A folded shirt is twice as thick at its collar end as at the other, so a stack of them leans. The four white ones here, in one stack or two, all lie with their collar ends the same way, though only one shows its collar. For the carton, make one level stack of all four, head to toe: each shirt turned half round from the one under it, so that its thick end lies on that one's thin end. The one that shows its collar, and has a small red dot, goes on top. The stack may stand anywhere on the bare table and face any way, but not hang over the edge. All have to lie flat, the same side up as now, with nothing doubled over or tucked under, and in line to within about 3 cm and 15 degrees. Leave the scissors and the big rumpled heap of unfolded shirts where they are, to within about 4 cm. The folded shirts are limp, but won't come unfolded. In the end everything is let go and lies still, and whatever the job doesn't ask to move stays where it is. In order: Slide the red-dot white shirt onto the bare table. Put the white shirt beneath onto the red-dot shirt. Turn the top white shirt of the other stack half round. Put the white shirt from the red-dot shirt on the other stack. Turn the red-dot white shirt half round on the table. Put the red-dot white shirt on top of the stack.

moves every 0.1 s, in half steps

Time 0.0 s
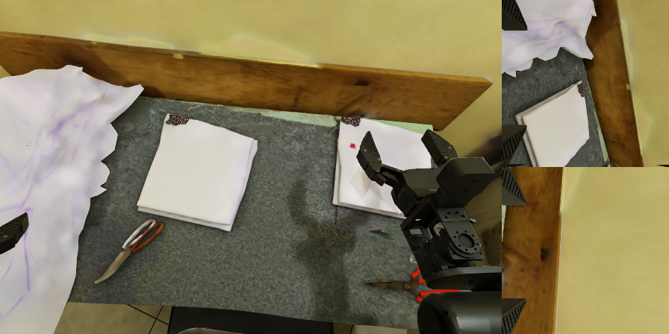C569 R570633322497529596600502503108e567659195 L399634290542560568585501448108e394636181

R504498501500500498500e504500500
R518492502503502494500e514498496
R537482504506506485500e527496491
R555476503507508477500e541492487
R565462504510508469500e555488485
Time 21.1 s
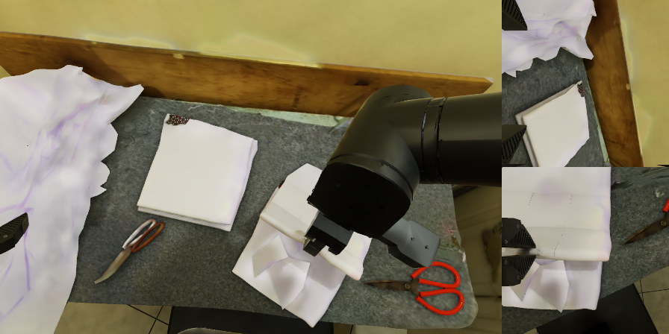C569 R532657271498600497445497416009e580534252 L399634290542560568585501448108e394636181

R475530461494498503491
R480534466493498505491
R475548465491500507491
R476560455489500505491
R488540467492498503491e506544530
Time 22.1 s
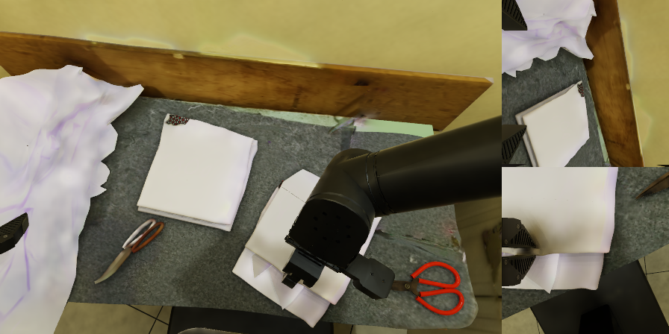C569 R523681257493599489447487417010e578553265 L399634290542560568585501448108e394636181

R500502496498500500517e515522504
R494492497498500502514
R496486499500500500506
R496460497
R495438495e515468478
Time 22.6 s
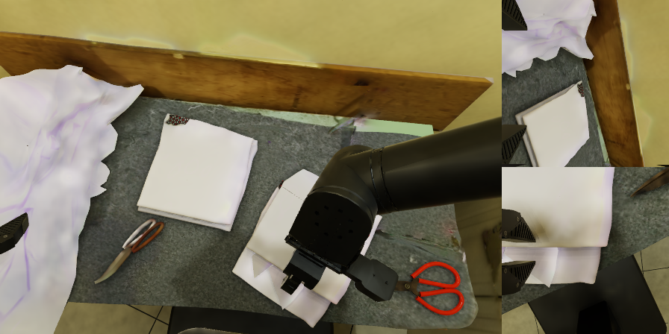C569 R523678256493599487446486417024e580553265 L399634290542560568585501448108e394636181

R519432526506498499500e532462468
R547436553508498499500
R554446560508500497500
R547454555506502497500
R542460547506502499500
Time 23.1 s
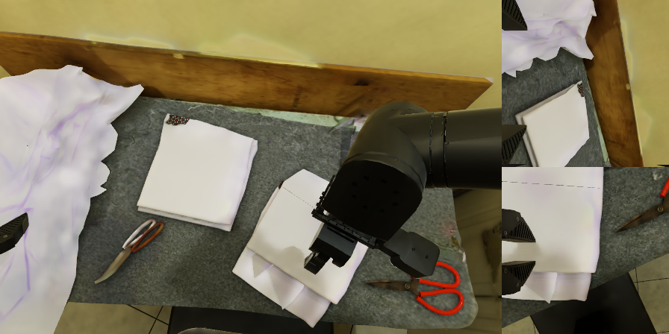C569 R535663266495600491447490416024e589545256 L399634290542560568585501448108e394636181

R544464547506502499500
R548466544
R550466544504500500500
R550468542506500499500
R549468540
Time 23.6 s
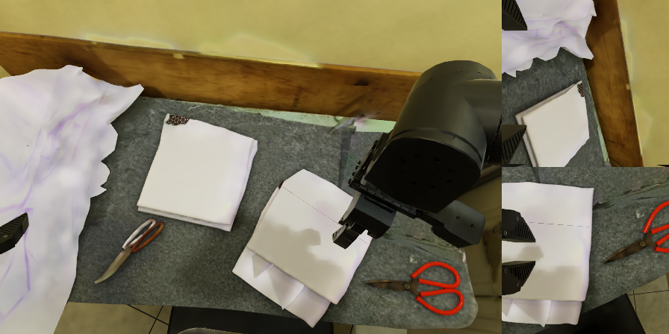C569 R548655276497600494447493416024e598545250 L399634290542560568585501448108e394636181

R551468540504502500500
R553470540e521494475
R555472538e517490476
R555476536504502498500
R535486522
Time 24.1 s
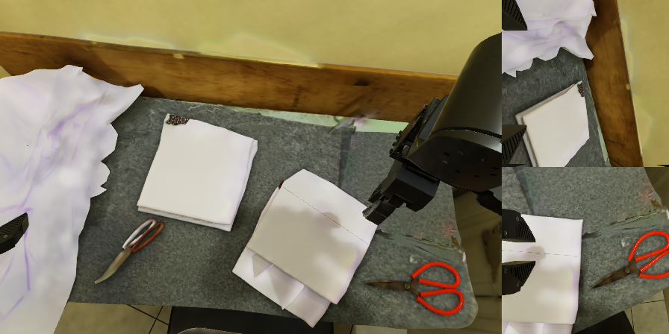C569 R561648285498600497446496416024e603544244 L399634290542560568585501448108e394636181

R528490515
R530490514
R528490517e498482484
R524492513e492478487
R524492513
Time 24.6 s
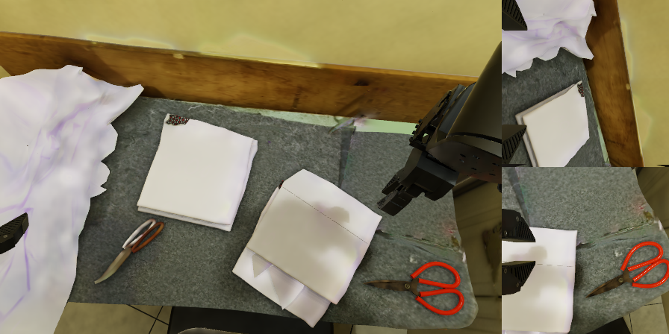C569 R568646288498600497446496416024e604543241 L399634290542560568585501448108e394636181

R517494510
R513496508
R513496508
R513496508e495488493
R511496509e493486493
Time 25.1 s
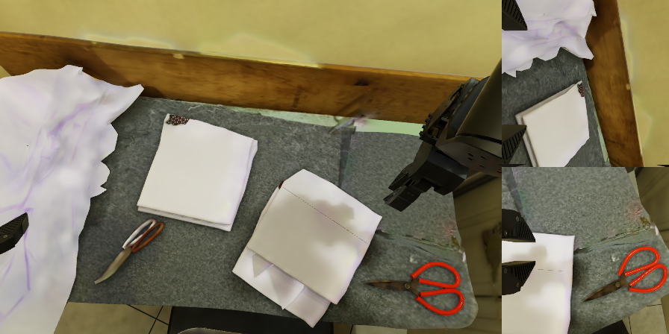C569 R571645290497600497446496416024e605542240 L399634290542560568585501448108e394636181

R511496505
R504498501
R500498502
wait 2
L502500502e496498502
L511502509498506498500e489494507
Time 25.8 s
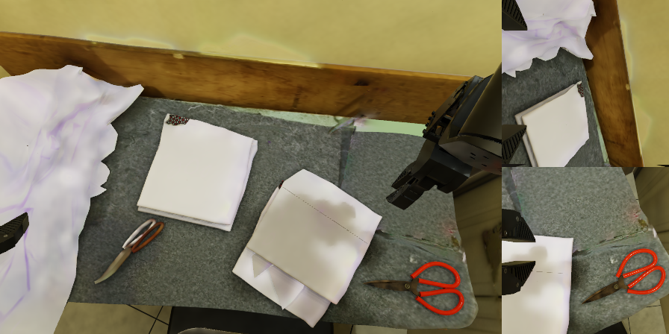C569 R572645290498600497446496416024e604541239 L400634290542560568585500447108e393636182

L524504515495512495500e476486517
L537506522493518491500e465478525
L546508527491522491500e458472531
L556512529489526489500e451464540
L566518528484528486500e446456549
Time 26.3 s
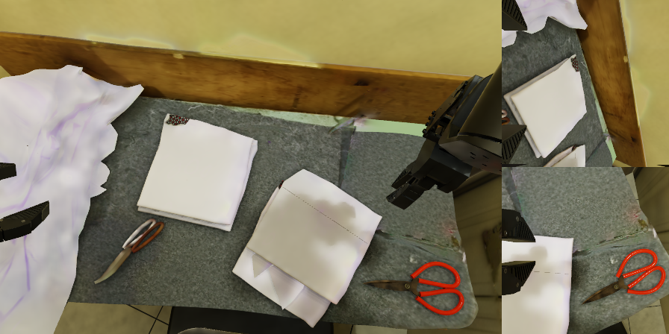C569 R572645290498600497446496416024e604541239 L410635296557560556575491434108e384630188

L570522526478528487500e443448558
L573526521474528487500e444440569
L576532515470528488500e449434577
L576540509464526488500e454430584
L571544503461522491500e463424593
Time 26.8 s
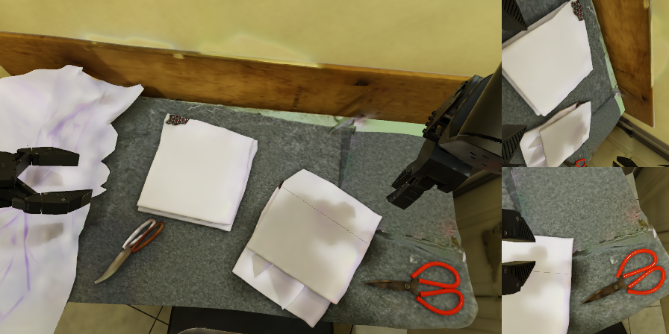C569 R572645290498600497446496416024e604541239 L432642300576561521551462423108e370612209

L563548500457518493500e472420598
L554554499453512498500e485418605
L544558501452506504500e497416609
L532562502453502510500e512418609
L521564505455498514500e523422608
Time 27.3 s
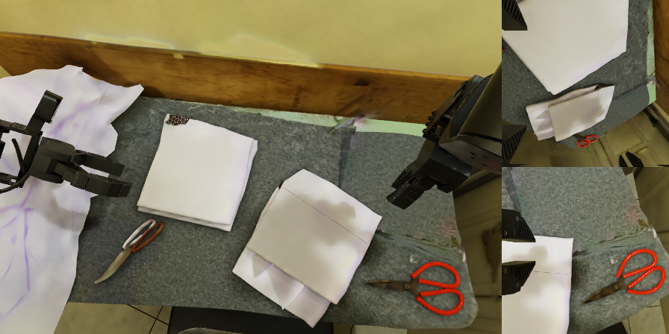C569 R572645290498600497446496416024e604541239 L445654300577563489546433441108e369591236

L512566513460492519500e537428604
L498566520465488525500e547428599
L487562528469486530500e558434596
L478560535474484533500e565442589
L471554540480484535500e570450580
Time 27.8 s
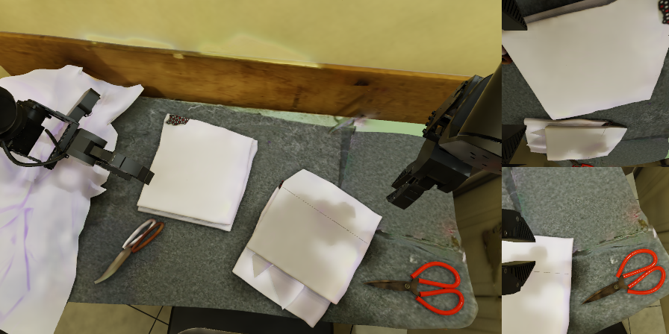C569 R572645290498600497446496416024e604541239 L445669307563574477567433468108e382574261

L468548548488484534500e573456572
L466540553492486533500e574464563
L466534553496488533500e573470555
L470524554500488530500e570476546
L472518552503490528500e563480537
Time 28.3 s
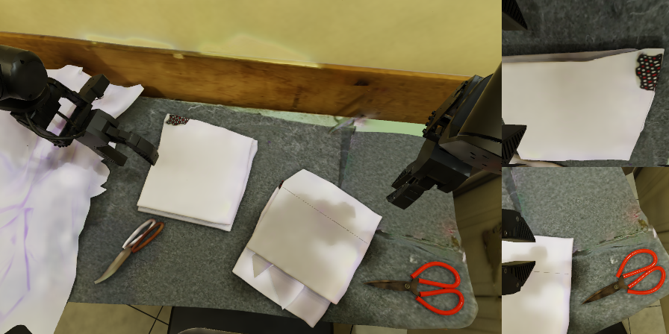C569 R572645290498600497446496416024e604541239 L440676319546587480584450480108e399566275

L476510549505492524500e554486528
L483506540504494518500e545492523
L488504530504496514500e534496516
L492504517501498508500e519498510
L495502507e509502505
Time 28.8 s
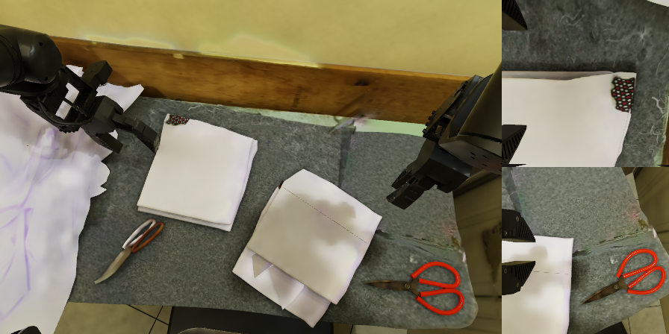C569 R572645290498600497446496416024e604541239 L436677329534593485591463482108e409563280

hold
hold
hold
hold
L500502500500500502460
L502504500500500500460
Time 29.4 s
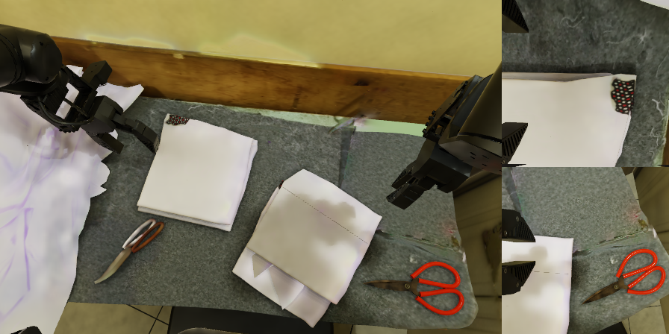C569 R572645290498600497446496416024e604541239 L436678329534593484592464483097e410564280

L504506498500500500460
L502506500500500500460
L504506500500500500460
L502506502500500500464
L504504501502500500477
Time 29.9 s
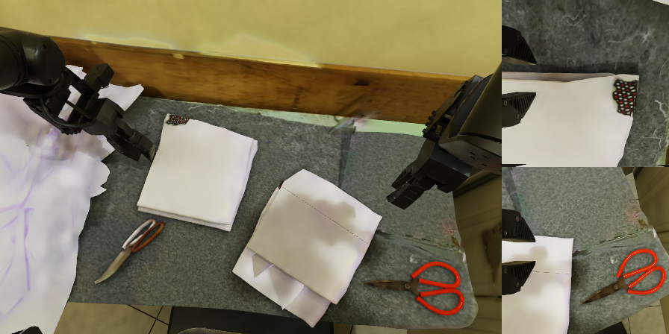C569 R572645290498600497446496416024e604541239 L436679328534593484592464483036e410564280

L504504501502500500490
L504502501
L504504503
L504506501
L504504501
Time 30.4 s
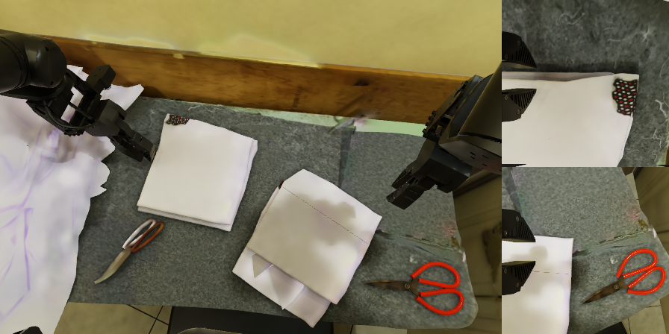C569 R572645290498600497446496416024e604541239 L437680328533593484592464483027e410565280

L504504501
L504506501
L504506501
L504504501
L504504501
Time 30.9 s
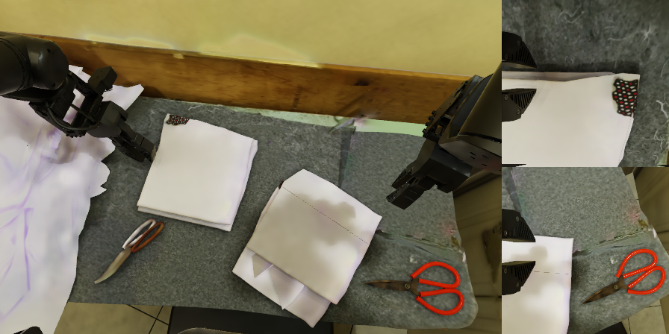C569 R572645290498600497446496416024e604541239 L438681328534593484592464483027e410565281

L506504501
L506506501
L504506501
L504504500
L504504501
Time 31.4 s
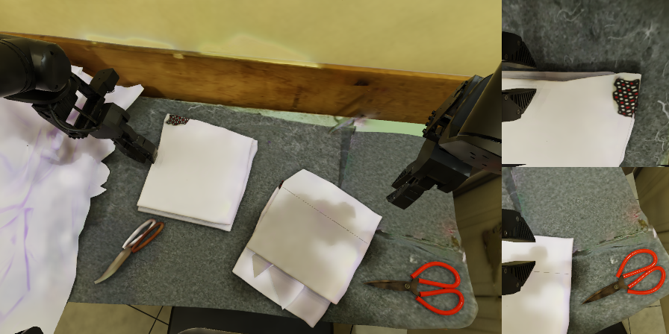C569 R572645290498600497446496416024e604541239 L438683328534593484592464483027e410566281

L506504501500502500500
L504504501
L504504501
L504506501
L504504501
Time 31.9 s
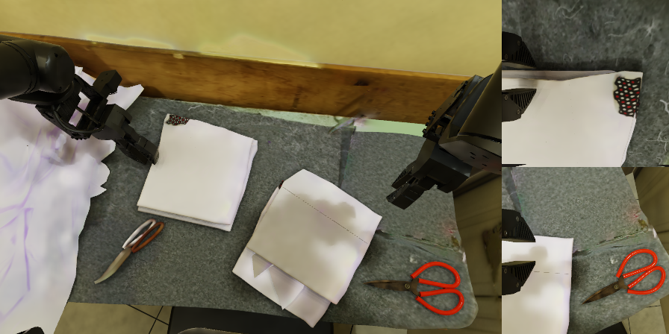C569 R572645290498600497446496416024e604541239 L439684327533593484592464482027e411567281

L504504501
L504504501
L504506501
L506506501
L506504501
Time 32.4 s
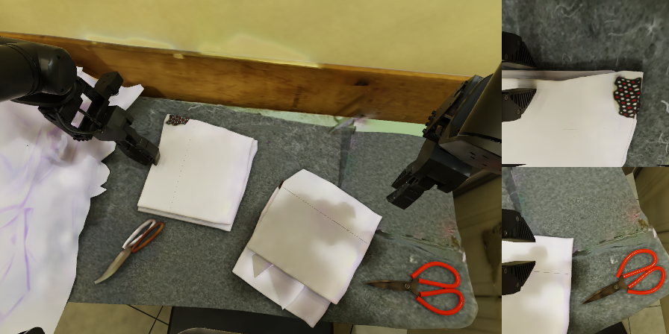C569 R572645290498600497446496416024e604541239 L439685327533593484592464482027e411567282

L504504501
L504506501
L504506501
L500500500
hold
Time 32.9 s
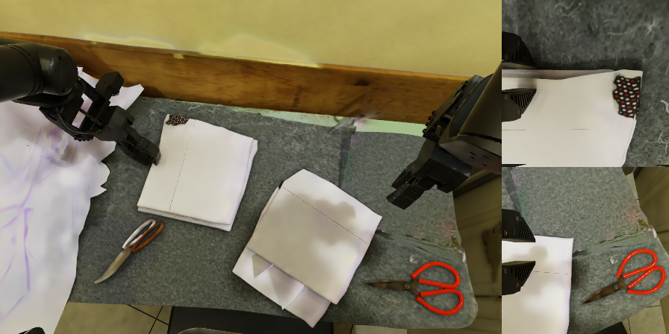C569 R572645290498600497446496416024e604541239 L439685328533593484592464482027e411567282

hold
hold
L502498500500500500489
L504494500500500500489
L502494500500500500476
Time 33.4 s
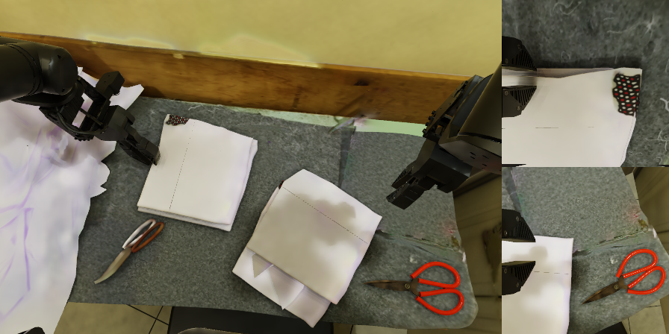C569 R572645290498600497446496416024e604541239 L440685328534593484591464482015e411567282

L502494500500500500481
L502496500500500500489
L502498498500500500491
L502498498500500500491
L500498500500498500491
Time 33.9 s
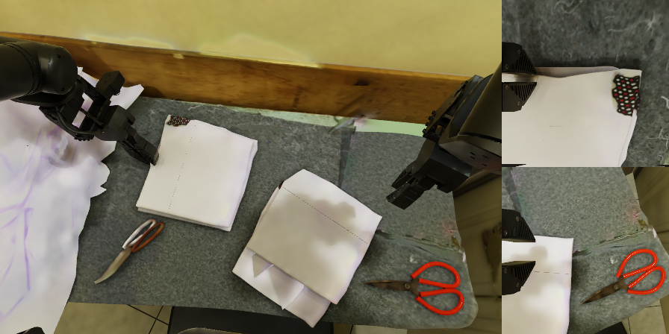C569 R572645290498600497446496416024e604541239 L440684327533593484592464482009e411566281

hold
hold
hold
hold
hold
L502458502501502506491
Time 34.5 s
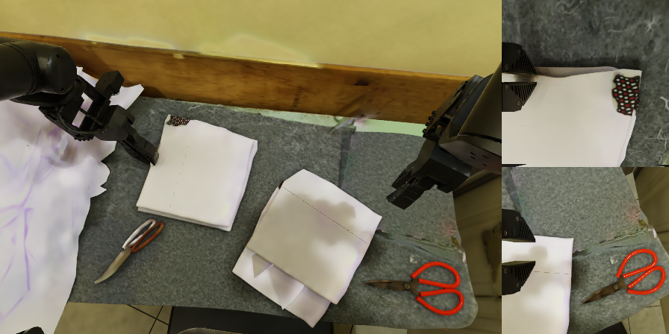C569 R572645290498600497446496416024e604541239 L440683327533593484592465483009e411565281

L506414503504502514491
L513390508508502517491
L513392506510502517491
L513396504512506519491
L515394504513508521491
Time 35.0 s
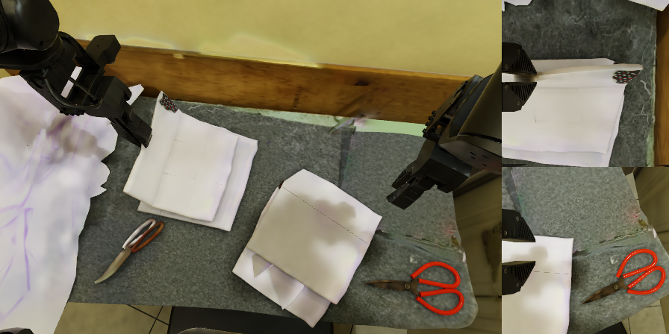C569 R572645290498600497446496416024e604541239 L443658328518598491596481478009e416547273

L521398505513514523491
L521402507515520522491
L523432505512528515491
L521458505509532511491
L522480501503534506491
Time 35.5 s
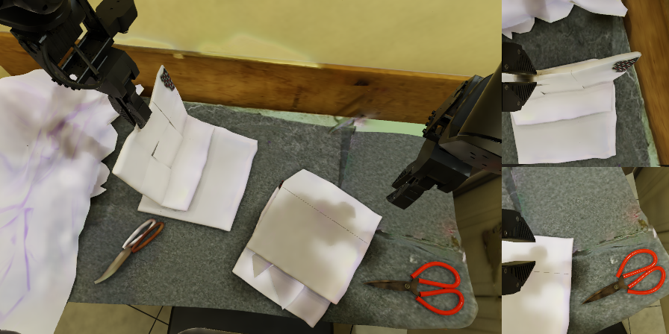C569 R572645290498600497446496416024e604541239 L446640330502600499590498457009e423536267

L520484502502536504491e489510505
L516494502500530500491e481514506
L516498498498526498491
L512500499500524500491
L510500497500514500491
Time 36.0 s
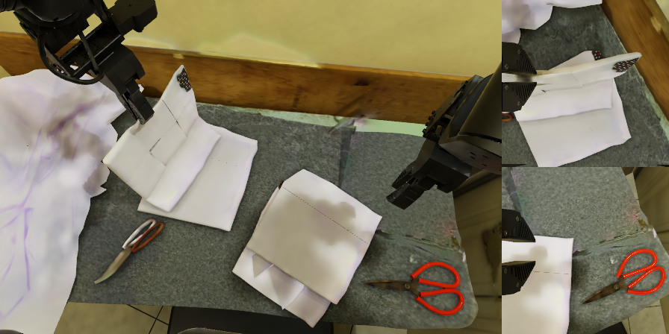C569 R572645290498600497446496416024e604541239 L448638331500600500577500436009e421537268

L508502497
L504502500
hold
hold
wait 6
L506500497500514500491
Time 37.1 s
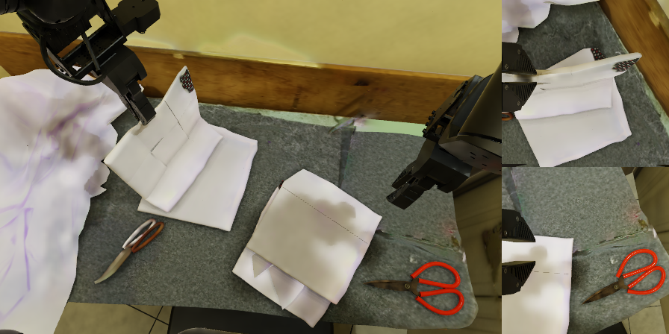C569 R572645290498600497446496416024e604541239 L449638331500600500575500434009e420538268

L511500495500530500491
L513502494500546498491
L507502495500558498491
L503502494498568498491
L503500494498574498491
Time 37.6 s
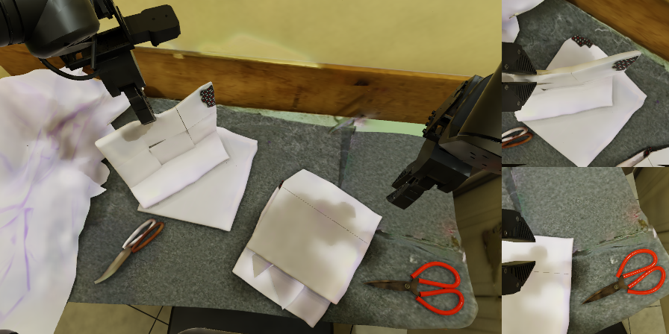C569 R572645290498600497446496416024e604541239 L451638331500600500539500408009e416538267

L499500494498574498491
L497502494500574500491
L496502497500574500491
L498500496498574498491
L496500500498574498491
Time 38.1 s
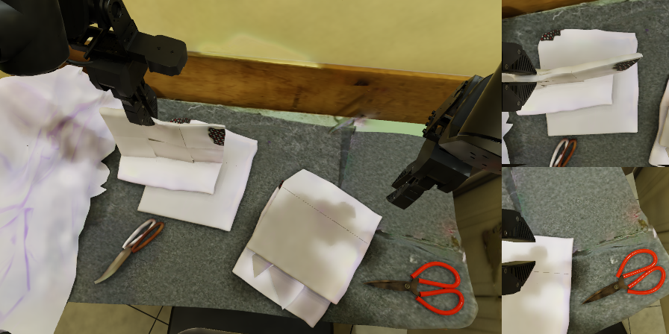C569 R572645290498600497446496416024e604541239 L451638329499600499461499408009e409541266

L496502500500574498491
L496502502500574498491
L498500502500574498491
L499500504500574498491
L500500504500574498491
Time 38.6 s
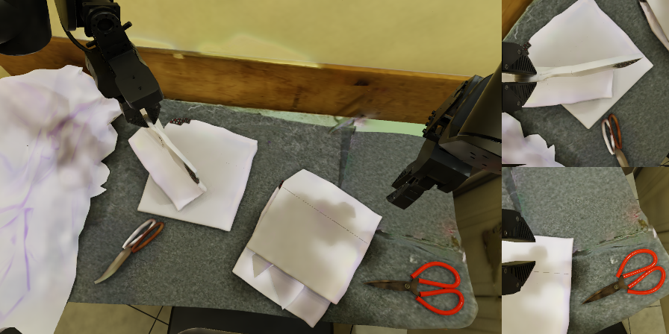C569 R572645290498600497446496416024e604541239 L450638329499600499410499456009e407548270

L501500506500564498491
L503500506500554500491
L510500503502544500491
L518500500500536498491
L524502497500528498491
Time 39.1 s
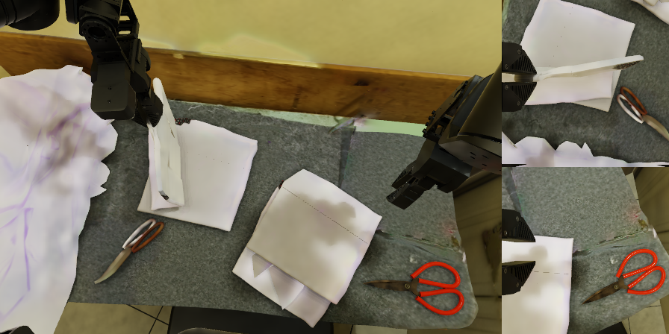C569 R572645290498600497446496416024e604541239 L452639329499600500400499499009e412553276

L528504497500524498491
L532502494500522498491
L530506496500516500491
L528512495500510500491
L526516495500510500491
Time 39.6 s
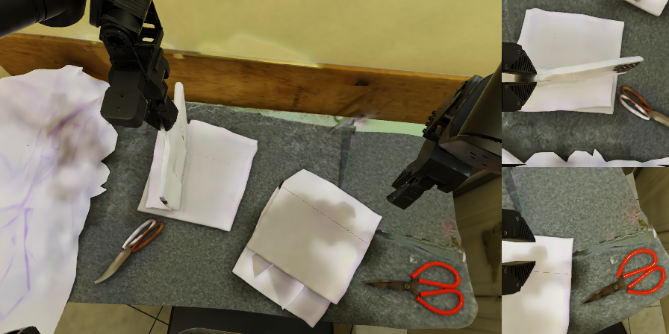C569 R572645290498600497446496416024e604541239 L458641327499600500401499515009e417555279

L526516495500510500491
L528514495500508498491
L527514493500508498491
L520510496500506500491
L522510495
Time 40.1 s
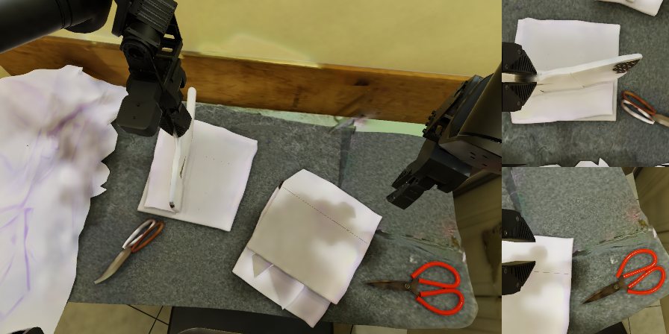C569 R572645290498600497446496416024e604541239 L464644326499600500402499522009e420556280

L524512495500502498491
L528514495
L526514495500500496491
L528514495
L526512495
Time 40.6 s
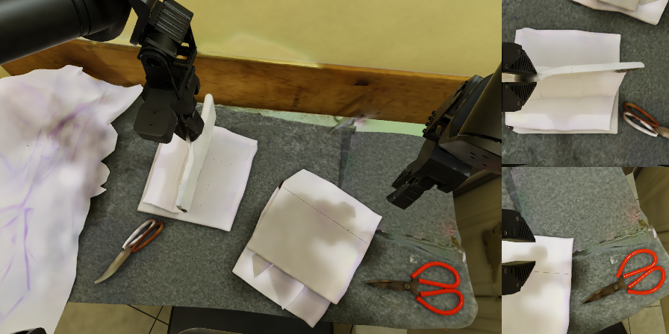C569 R572645290498600497446496416024e604541239 L470647325501600500403501523009e422556281

L527512493500502498491
L520508496
L518512496500500496491
L522516497
L524518495499500494491
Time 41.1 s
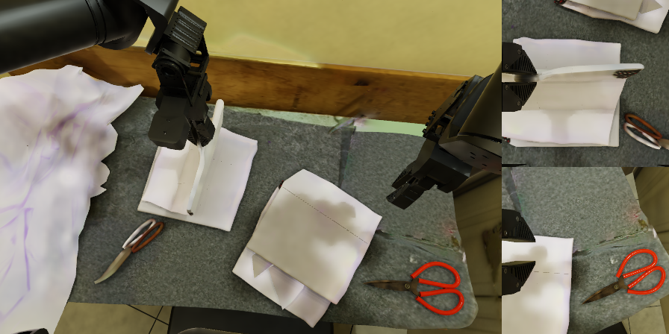C569 R572645290498600497446496416024e604541239 L476651323503600499403504524009e424558283

L526516495
L526516495498498496491
L526516495497498494491
L526516495499500494491
L516510498
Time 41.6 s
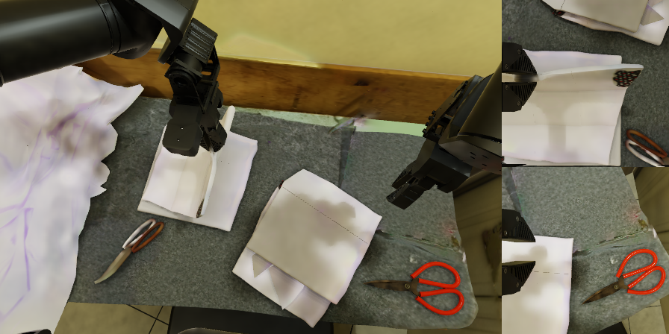C569 R572645290498600497446496416024e604541239 L482654322507600498403508524009e426560284

L514514496500500496491
L514522498499498494491
L514526496497498494491
L514526498497498494491
L516524500499498494491
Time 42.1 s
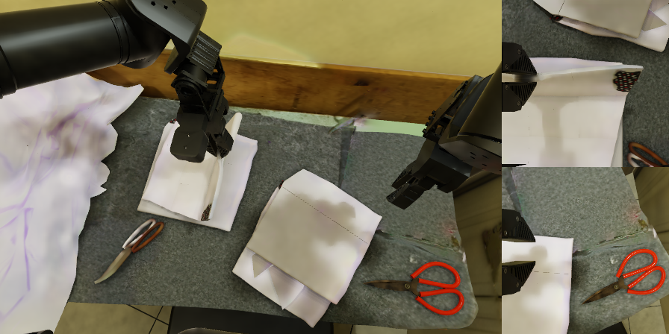C569 R572645290498600497446496416024e604541239 L485660321511599497404512524009e426563285

L516524498499500494491
L518524496499500494491
L512516499
L512516499499498494491
L516522498499500492491
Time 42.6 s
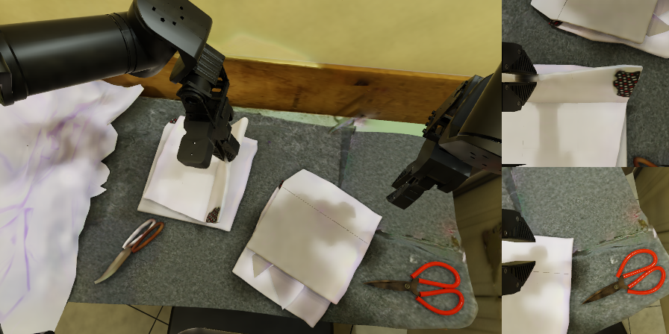C569 R572645290498600497446496416024e604541239 L489665320516599496404517524009e426566286

L514526496497500492491
L514524498497498492491
L514526498499498494491
L514526500499498494491
L514526496497498492491
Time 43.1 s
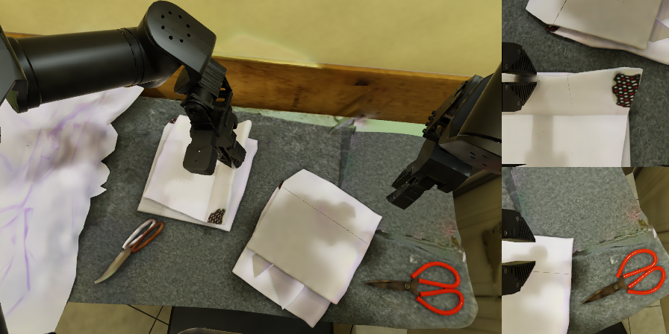C569 R572645290498600497446496416024e604541239 L493671319521598495405522524009e427570287

L508518501
L502520502
L504524501
L508530499
L508530499
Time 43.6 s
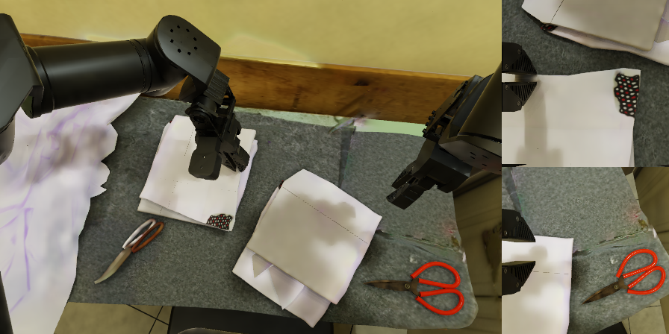C569 R572645290498600497446496416024e604541239 L495677319524597494406524523009e428573288

L506530499
L506528501
L506524501500500498491
L506522501
L502512502
